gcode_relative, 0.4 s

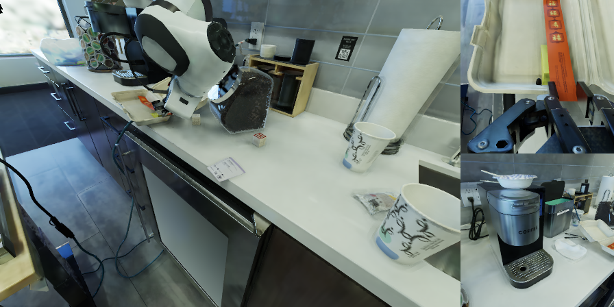R 516 -150 50, 8 75 -66, 100 -10 1, 27. Camera 208 -676 302, 64 52 -57, 66 -74 7

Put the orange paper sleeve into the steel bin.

G91 G1 X39.5 Y18.7 Z86.8 A-4.7 B-12.3 C4.4 S0.5
